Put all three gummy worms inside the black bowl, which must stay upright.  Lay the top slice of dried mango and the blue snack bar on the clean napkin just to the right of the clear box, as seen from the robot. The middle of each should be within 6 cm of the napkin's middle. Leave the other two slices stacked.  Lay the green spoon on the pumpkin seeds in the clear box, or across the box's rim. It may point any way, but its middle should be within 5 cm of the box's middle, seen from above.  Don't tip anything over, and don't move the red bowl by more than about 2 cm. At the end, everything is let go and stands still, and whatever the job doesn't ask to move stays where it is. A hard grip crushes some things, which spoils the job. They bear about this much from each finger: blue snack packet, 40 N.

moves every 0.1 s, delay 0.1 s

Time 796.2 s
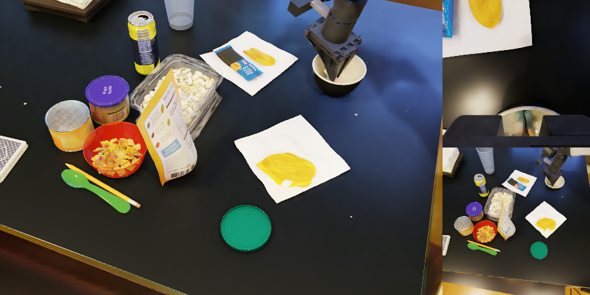C549 R562672450484597518577501564008

R506505504500499502492
R506503504
R506501503
R505499504
R505498504
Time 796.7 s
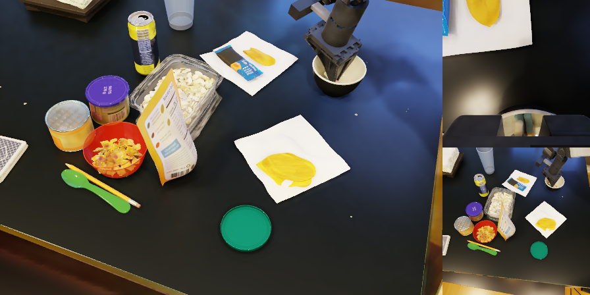C549 R563673450484597518577501564008

R505499504
R505499504
R504498503
R502498502
hold
hold
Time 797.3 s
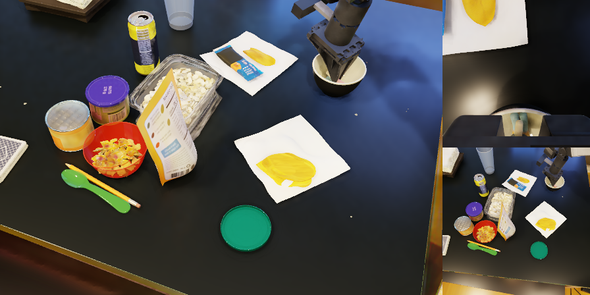C549 R564673451483597517576502564008

hold
R500499500500500500519
R500499500500500500519
R500499501500500500517
hold
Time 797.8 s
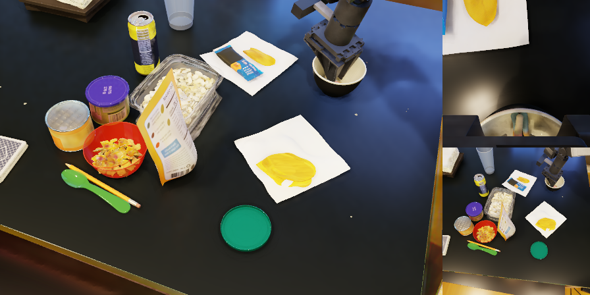C549 R564673451483597517576502565028

hold
hold
hold
R497483505504500502500
R494468510508500504500
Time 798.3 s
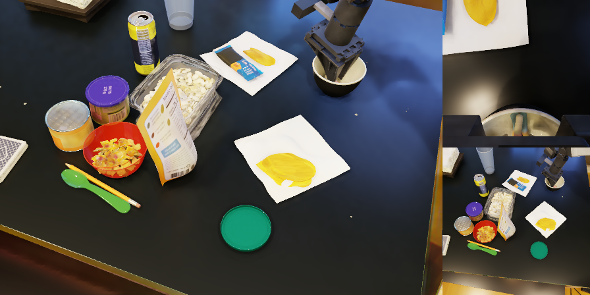C549 R564673451483597517576502565027

R487451504508500504500
R481435498508500504500
R472427490508501504500
R464427483508501504500
R460436476507501504500
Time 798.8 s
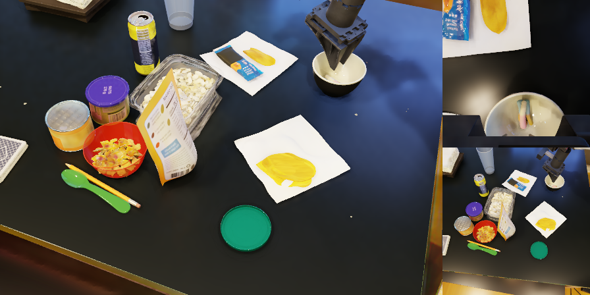C549 R561659448482597517576502565027

R462443474507502503500
R465453474508502503500
R467460475509502504500
R469469473509501504500
R470472471509501504500
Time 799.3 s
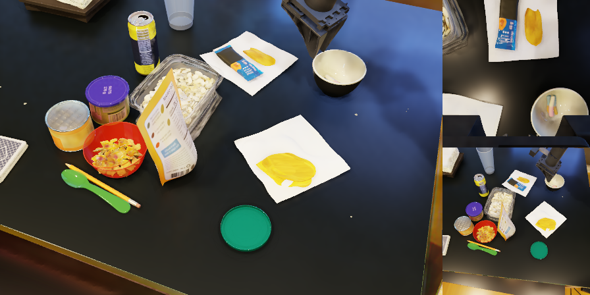C549 R547645438481596519574501568027

R470474470510501505500
R469476469511500505500
R470480469511500506500
R472487467510500505500
R475492467509500504500
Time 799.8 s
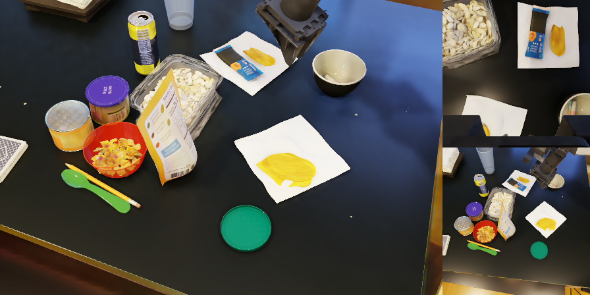C549 R532639425475593528570497571027

R475495467509500504500
R475495467510500505500
R475495467510500505500
R476495467510500506500
R476495468510501506500
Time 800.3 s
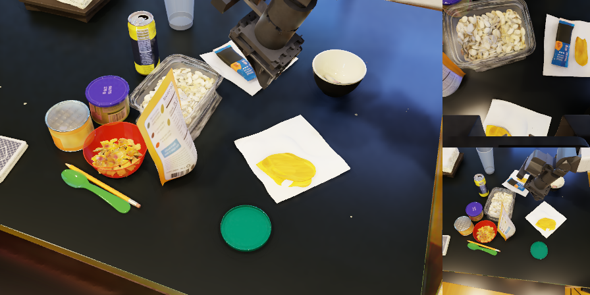C549 R520640412470589535566493575027

R477496468510501506500
R476497468510500507500
R476500469509500507500
R478503469509500506500
R477505469509500506500
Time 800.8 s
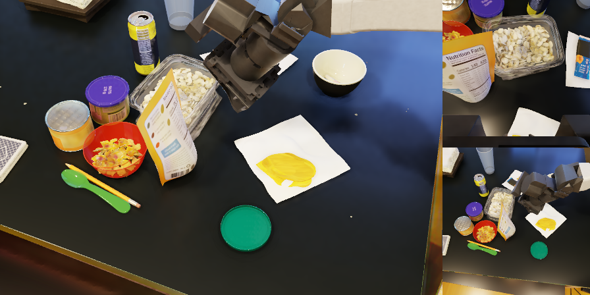C549 R507640399461582543563490577027

R476509469509500505500
R476513469508500504500
R475517470508500503500
R474517471508500504500
R472514471508500505500
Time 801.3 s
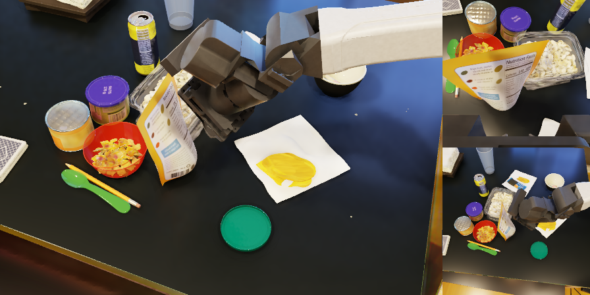C549 R496643387452573548560487579027

R471511471508500506500
R468508471508500507500
R465504472508499509500
R464502473508499510500
R464503475507499510500
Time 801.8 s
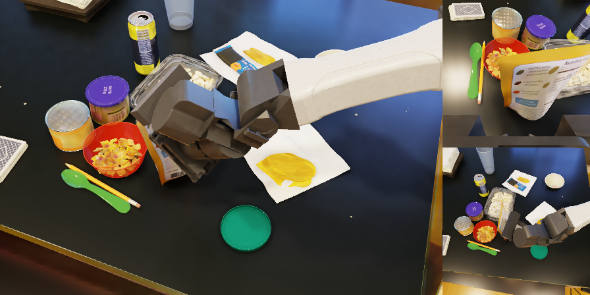C549 R484649376446566552558484580027

R463505476507499509500
R462506478507498509500
R461507480508498509500
R461507487508497508500
R461507492507497507500
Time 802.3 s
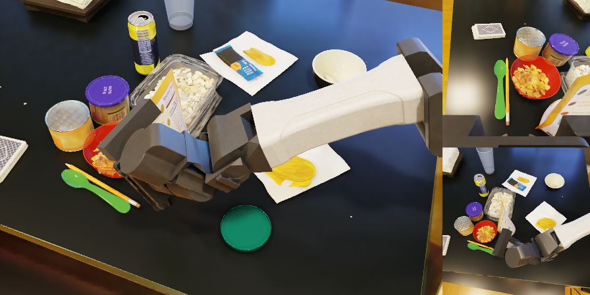C549 R470653368438556555557485581027

R463507503506497505500
R464506512506498505500
R476502510504498503500
R480503514504499502500
R480502516503499503500
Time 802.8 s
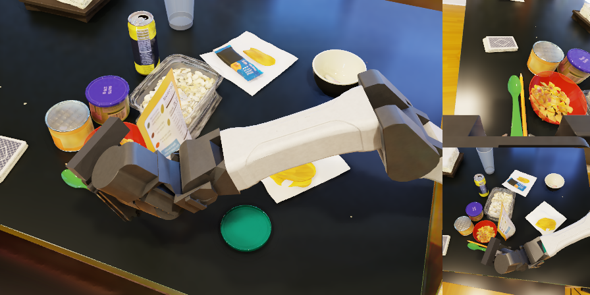C549 R455657369432548555555483582027

R478504514502498504500
R485504509501498502500
R488506506
R488505503501498502500
R489506502501498503500
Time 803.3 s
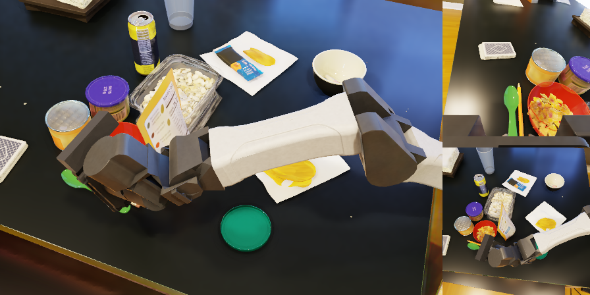C549 R449659374430545556555483582027

R490507503
R492508504
R492508504501499501500
R491506504
R491503503
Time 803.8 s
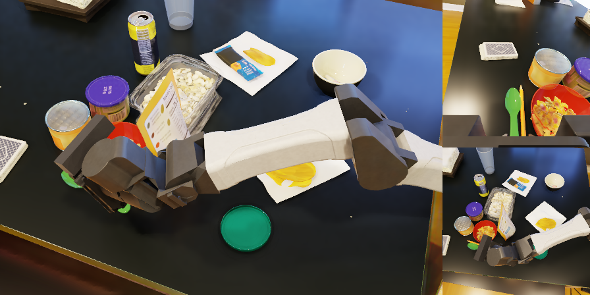C549 R447663376429544555554482583027

R493500502
R495499500
R496498499
R496498499
R496499499
R496499499
R496499499
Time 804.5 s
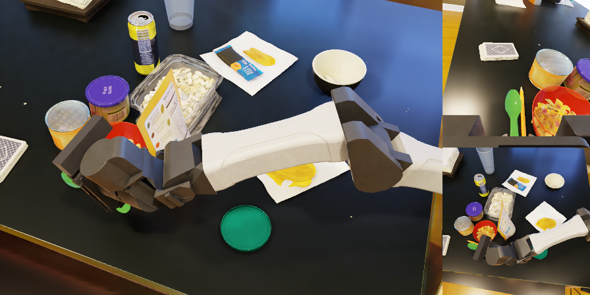C549 R445663377429543555553482583027

R498500499
hold
hold
hold
hold
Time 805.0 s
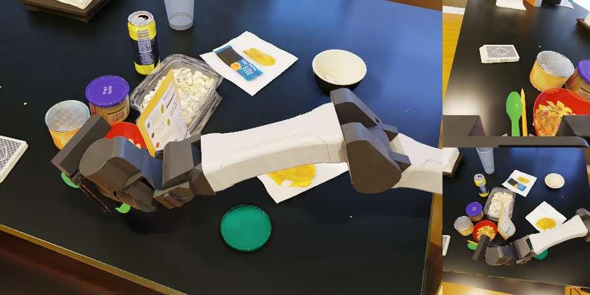C549 R445663376428542555554483583027

R501509500500499501500
R501515501
R506524501501498497500
R508522502501498495500
R507518502501499496500
R507516503500499497500
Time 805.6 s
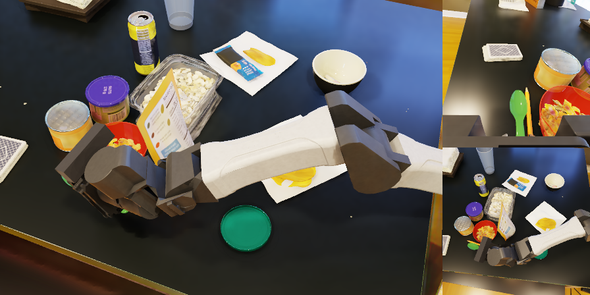C549 R443667376426540554552485584027

R507517503500500497500
R508518503500499496500
R507516503
R507517503500500496500
R507514503500500496500
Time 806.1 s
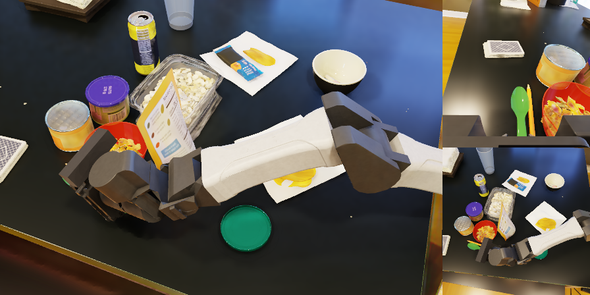C549 R444670376425540553552485584027

R506511503500500497500
R506511503500500497500
R507512503500500497500
R507512503500500496500
R506509502500500497500
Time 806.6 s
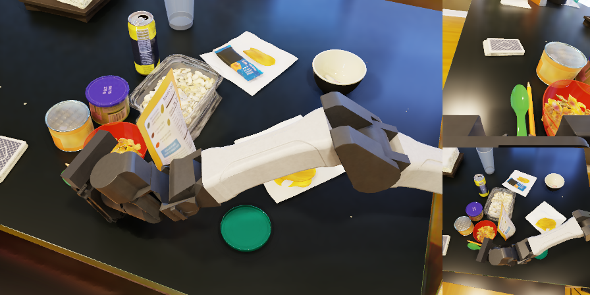C549 R444672376425541553551484585027

R503502501
R503502501
R503502501
R503502501500500499473
R503502501500500498473
R504501502501501498485
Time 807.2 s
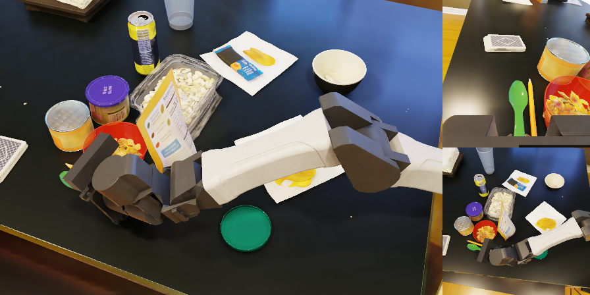C549 R444673376425541552550485585014

R504500503501501498486
R504500503501501498486
R504500502
R503501502
R502500502
R502500502
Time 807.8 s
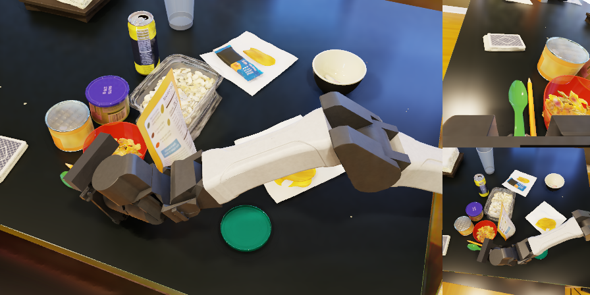C549 R445673376425542552550484585014

R501500502
R501500502
hold
R501500502
hold
R500499501
R500496500
R495477500500500504490
R490458499499499509490
R487442486500497512490
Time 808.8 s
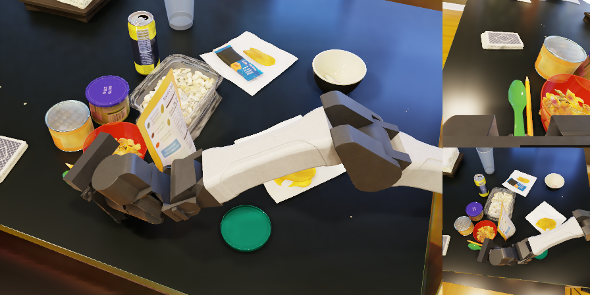C549 R446673377427543553551482584014

R484427473500495516490
R484430472499495515490
R480424460499494517490
R481439461499494515490
R476433450499492517490
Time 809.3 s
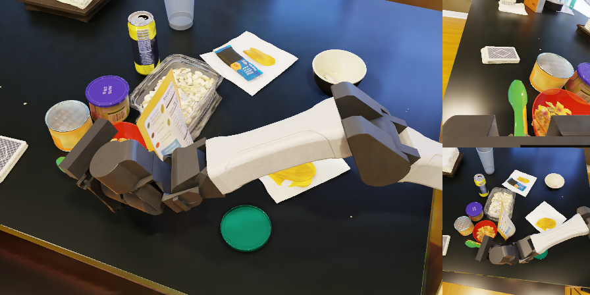C549 R445663376425538554551482584014

R478439458498493516490
R480424460498493517490
R485421461498493516490
R487429467498494515490
R496419480497494515490
